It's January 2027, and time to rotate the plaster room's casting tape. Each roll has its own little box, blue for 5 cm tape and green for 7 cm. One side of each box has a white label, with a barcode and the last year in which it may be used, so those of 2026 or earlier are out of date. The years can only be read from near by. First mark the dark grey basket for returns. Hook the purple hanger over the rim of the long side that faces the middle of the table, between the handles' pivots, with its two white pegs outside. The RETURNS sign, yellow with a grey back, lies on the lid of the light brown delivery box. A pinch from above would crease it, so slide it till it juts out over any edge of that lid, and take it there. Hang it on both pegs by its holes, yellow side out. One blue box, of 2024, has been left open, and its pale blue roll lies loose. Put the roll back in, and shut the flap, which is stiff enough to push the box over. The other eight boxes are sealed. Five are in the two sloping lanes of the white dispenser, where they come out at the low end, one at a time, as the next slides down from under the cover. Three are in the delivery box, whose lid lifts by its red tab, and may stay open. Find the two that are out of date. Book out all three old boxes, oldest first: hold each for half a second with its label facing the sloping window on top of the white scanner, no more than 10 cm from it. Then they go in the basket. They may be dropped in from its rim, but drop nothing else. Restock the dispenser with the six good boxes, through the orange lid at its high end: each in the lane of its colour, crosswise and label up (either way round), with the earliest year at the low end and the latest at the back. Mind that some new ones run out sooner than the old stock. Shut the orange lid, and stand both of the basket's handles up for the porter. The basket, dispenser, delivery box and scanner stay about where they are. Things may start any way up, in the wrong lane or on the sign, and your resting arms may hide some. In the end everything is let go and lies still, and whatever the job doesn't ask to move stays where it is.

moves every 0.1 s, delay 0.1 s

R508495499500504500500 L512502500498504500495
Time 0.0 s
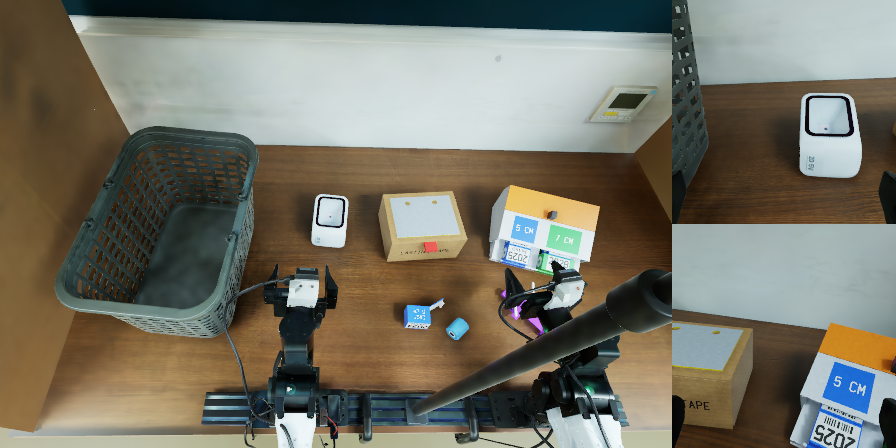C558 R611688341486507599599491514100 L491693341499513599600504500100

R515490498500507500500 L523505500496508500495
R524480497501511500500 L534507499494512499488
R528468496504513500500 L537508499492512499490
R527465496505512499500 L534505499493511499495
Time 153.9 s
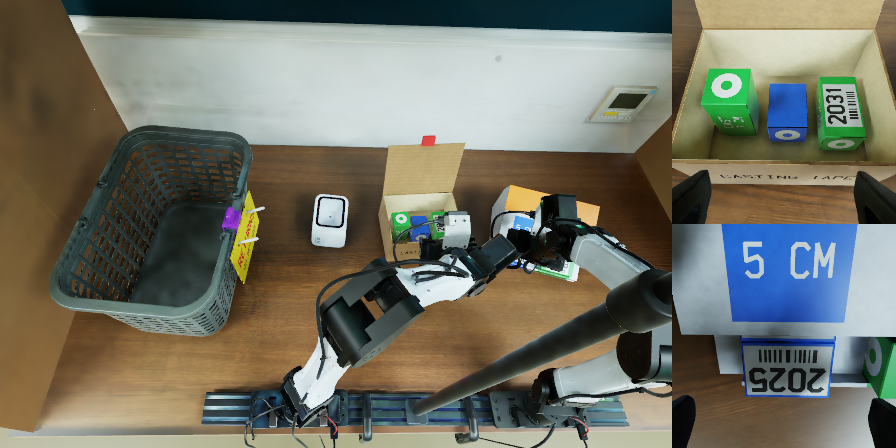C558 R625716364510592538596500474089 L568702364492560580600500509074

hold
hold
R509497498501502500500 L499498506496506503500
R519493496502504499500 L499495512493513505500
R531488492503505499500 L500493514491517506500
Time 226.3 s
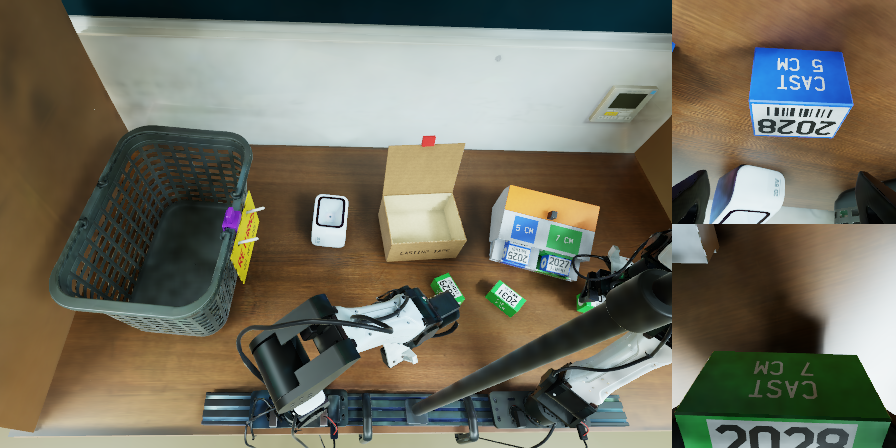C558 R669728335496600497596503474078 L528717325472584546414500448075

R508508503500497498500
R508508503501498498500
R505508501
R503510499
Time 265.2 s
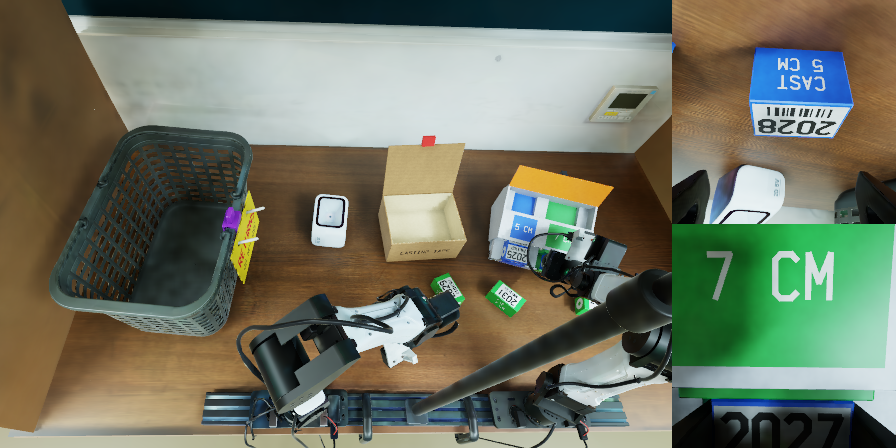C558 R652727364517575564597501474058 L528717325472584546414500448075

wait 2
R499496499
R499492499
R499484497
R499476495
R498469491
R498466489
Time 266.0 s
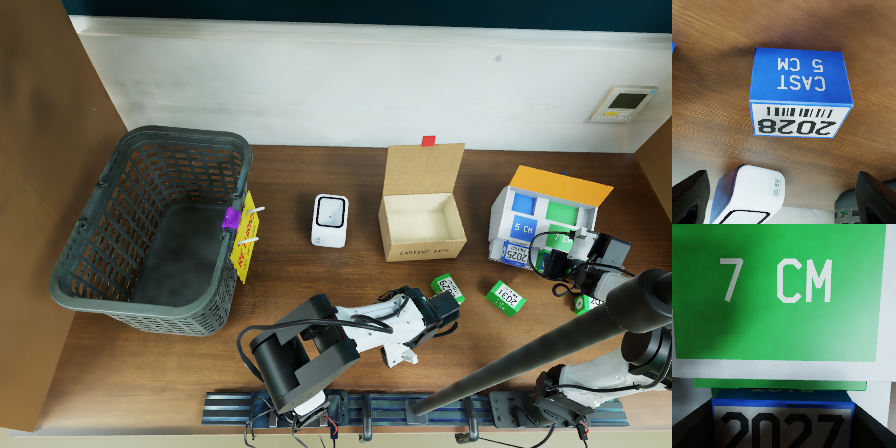C558 R651725363516576562597501474058 L528717325472584546414500448075

R500474493
R503481500504501499500
R505486504504501499500
R505486505504501498500
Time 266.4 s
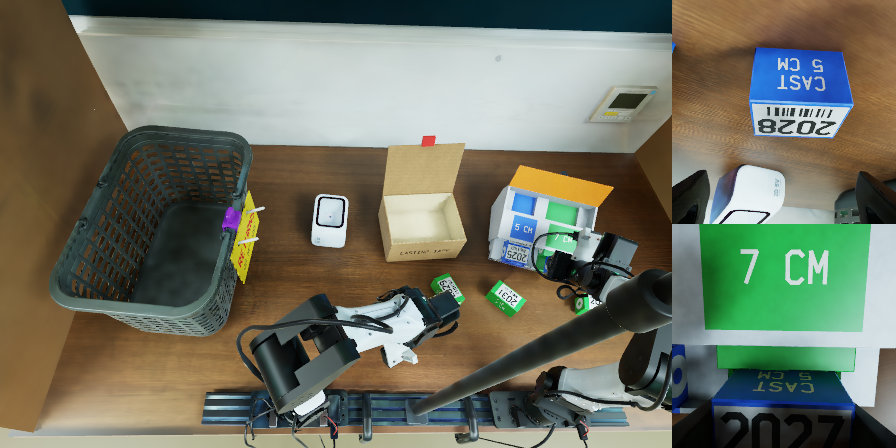C558 R649720359515578560597501475058 L528717325472584546414500448075

R505485505505501498500
R505485506505501498500
R505486506505501498500
R504489505504501499500
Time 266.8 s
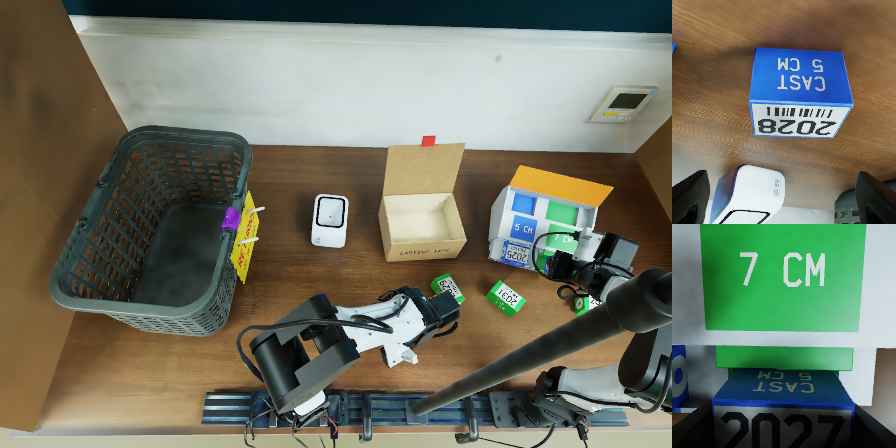C558 R649719359515578561597501474058 L528717325472584546414500448075

R503492505503501499500
R503493505
R503493504
R502493504
R502493504
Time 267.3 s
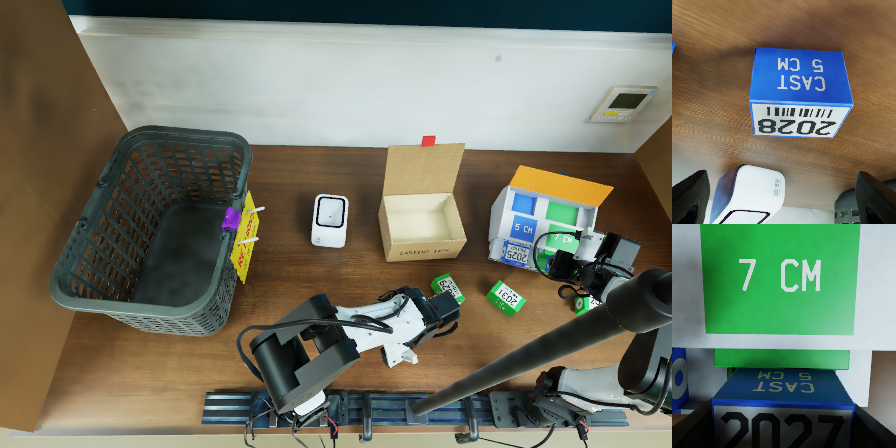C558 R650719359516577561597501474058 L528717325472584546414500448075

R502495504
R501498502
R498505497
R496512493496500502500
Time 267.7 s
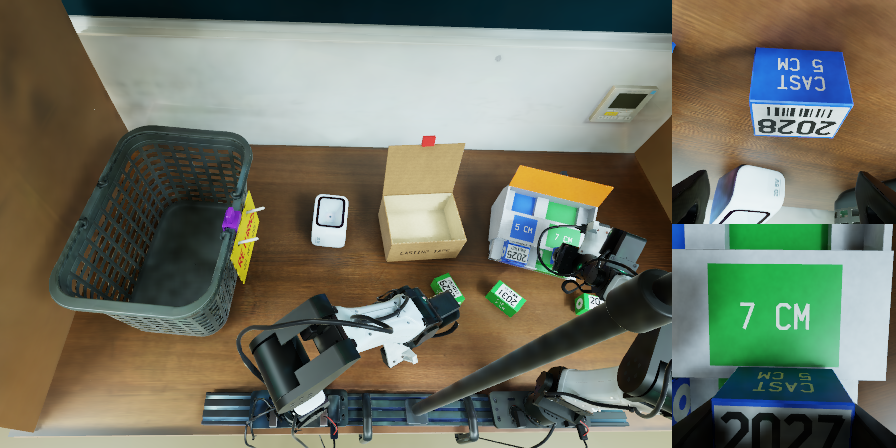C558 R651714362518573566597499474058 L528717325472584546414500448075

R496512493496500502500
R496512493496500502500
R494505495496499502500
R492498496496499502500
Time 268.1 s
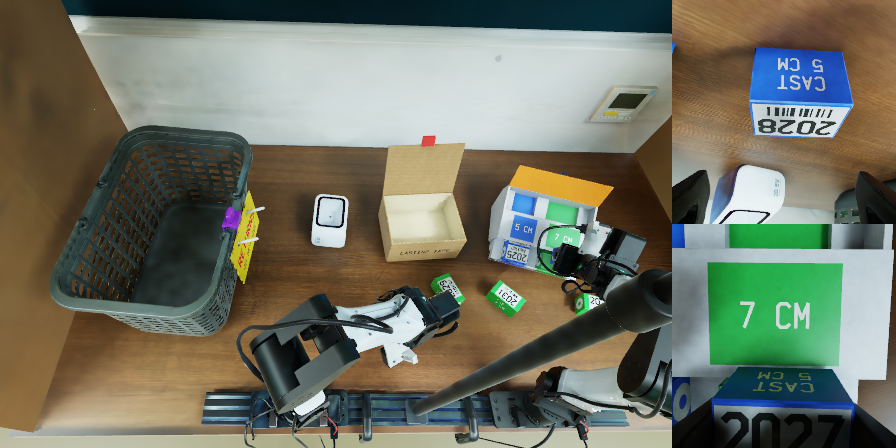C558 R651714361518574565597500474058 L528717325472584546414500448075

R490489504497499502500
R490476514500499500500
R484464529501499499500
R479461535499500499500
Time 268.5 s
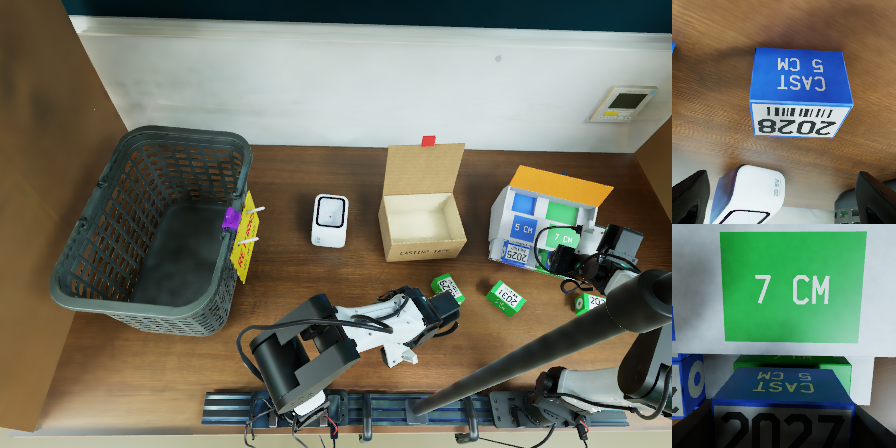C558 R648714361514580559597502475058 L528717325472584546414500448075

R478466540
R481477541499502498500
R482487537497503498500
R484492535499503498500
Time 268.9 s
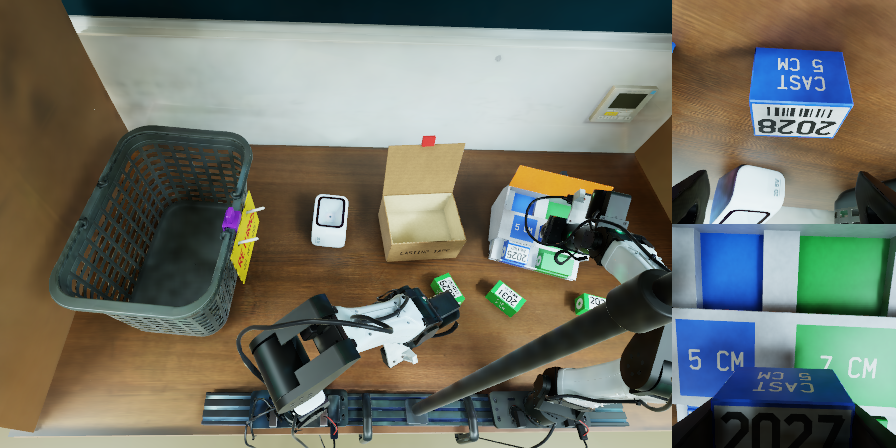C558 R641703372513580559597501478058 L528717325472584546414500448075

R487494533502503498500
R490497528503503498500
R491498525503503498500
R494498520502502498500
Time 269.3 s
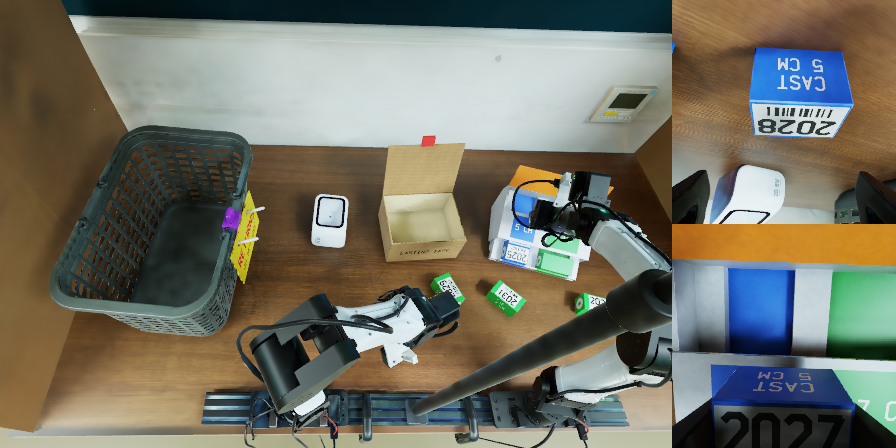C558 R636702382515580558597500476058 L528717325472584546414500448075

R494498518503502499500
R494499517504501499500
R493499517504501499500
R493500515
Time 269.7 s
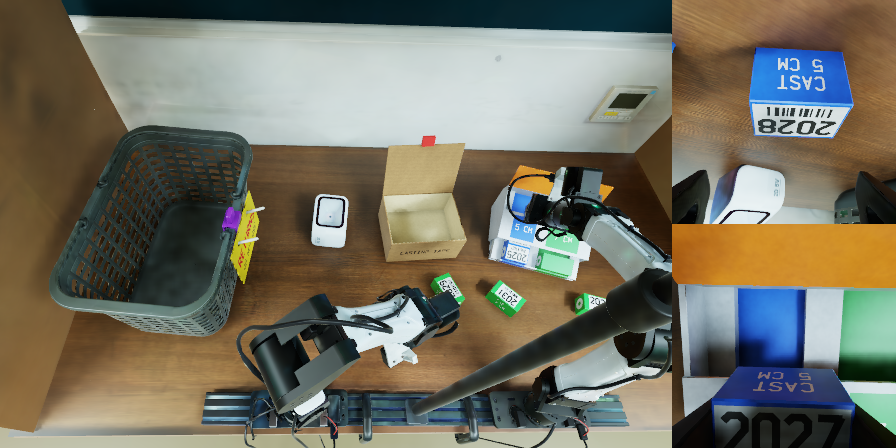C558 R634702386516578560597500475058 L528717325472584546414500448075

R494501515502501499500
R494500515503501499500
R494500515503501499500
R495499512
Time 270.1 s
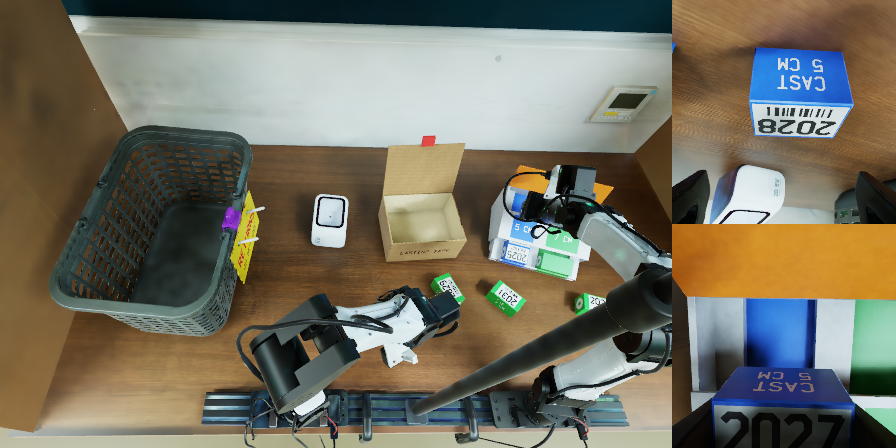C558 R633702389516577562597500475058 L528717325472584546414500448075

R496499509
R497498508
R497498508
R497498508
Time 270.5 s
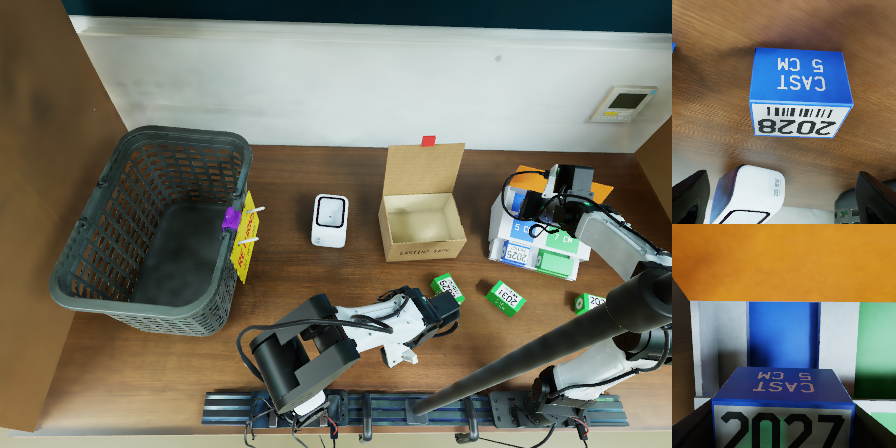C558 R633703389516577562597501474058 L528717325472584546414500448075

R497498508
R498499506
R499500503
hold
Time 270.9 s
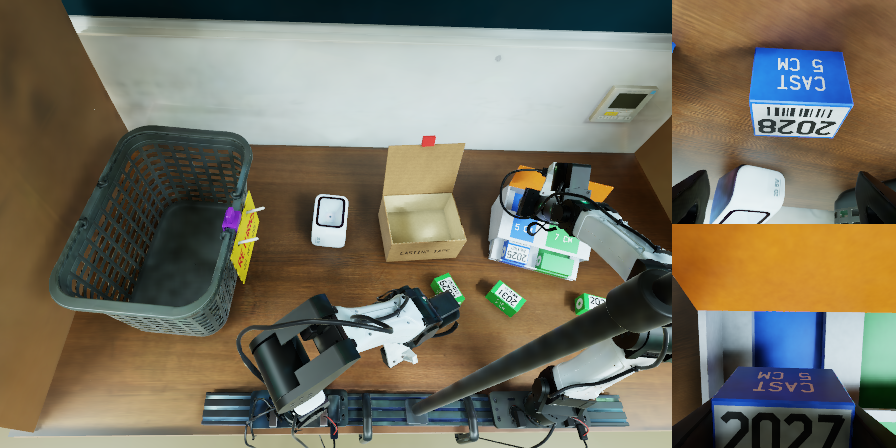C558 R632702391517576563597500474058 L528717325472584546414500448075

hold
hold
hold
R504502508500499504490
R507504514500498507490
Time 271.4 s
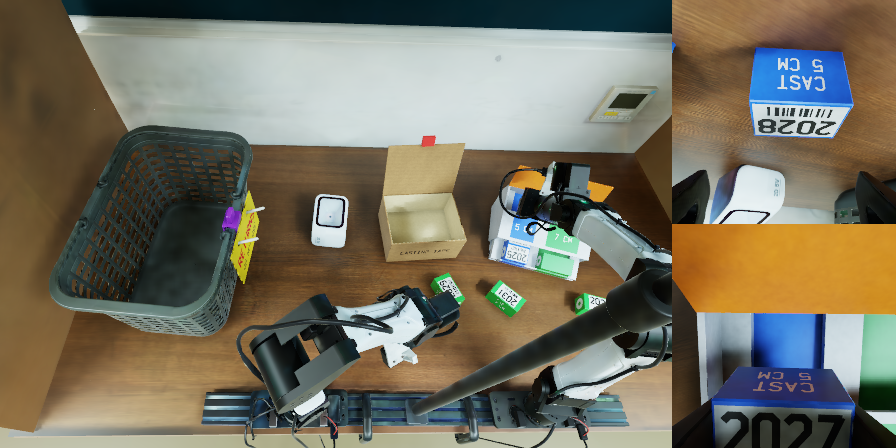C558 R632702391517576563597500474058 L528717325472584546414500448075

R507509517500495512490
R508513515500494515490
R504516512502492516490
R499517510503490516490
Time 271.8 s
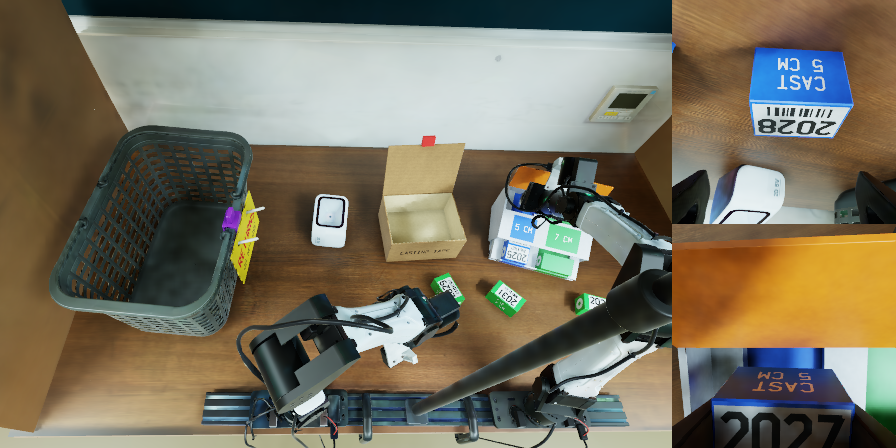C558 R636705397510577564596509475058 L528717325472584546414500448075

R496516506502491513490
R496517502501492511490
R496516502500493507490
R498516500500494505490
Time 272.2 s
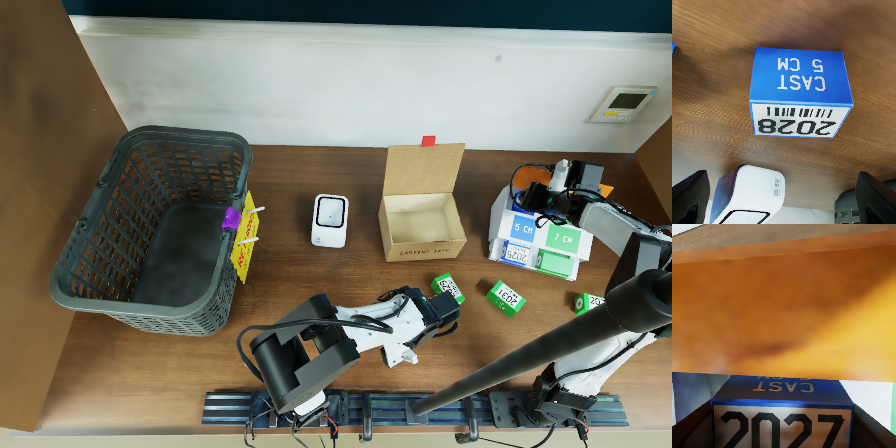C558 R636709401499574567596520479058 L528717325472584546414500448075

R498513498499495504490
R499509496499496503490
R499507494498497502490
R499507494498497502490
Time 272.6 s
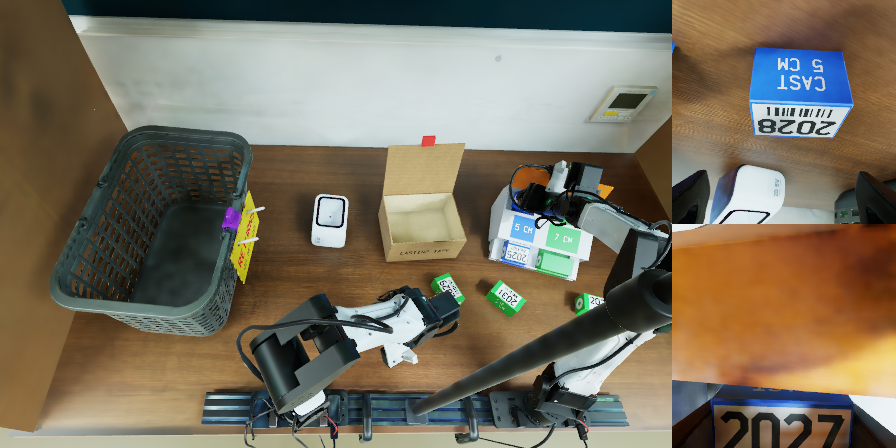C558 R636711402496574567596523481058 L528717325472584546414500448075

R503507494498497502490
R506507493498497502490
R507507493498499498490
R504508494497500494490
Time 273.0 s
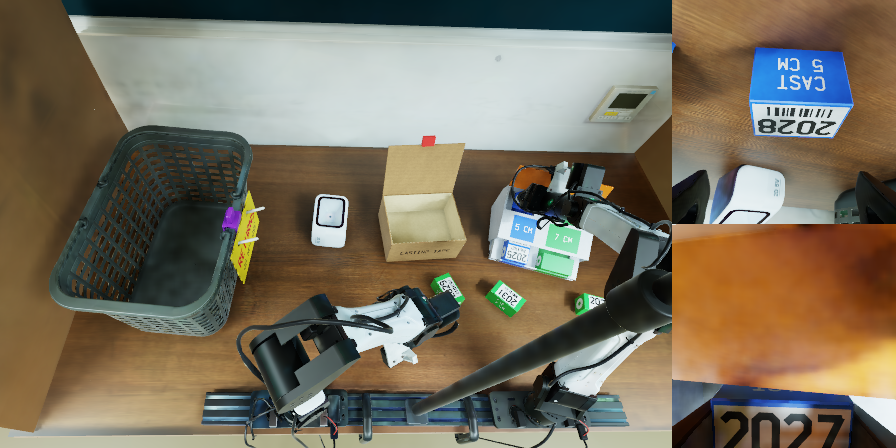C558 R637711402495574567595523482058 L528717325472584546414500448075

R502509495495503488490
R501510496494507483490
R500511497493508482490
R500511497493508483490
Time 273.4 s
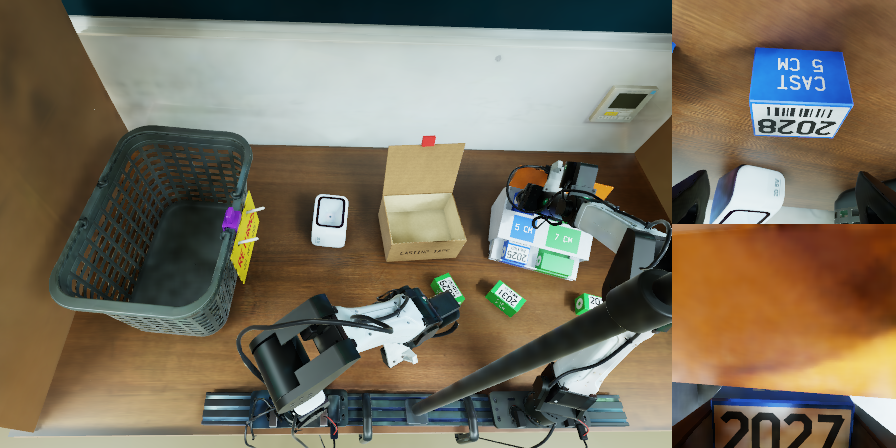C558 R636712402503575566597514479058 L528717325472584546414500448075

R501509496494506489490
R502508496496504494490
R502507495497503497518
R502507495497502498518
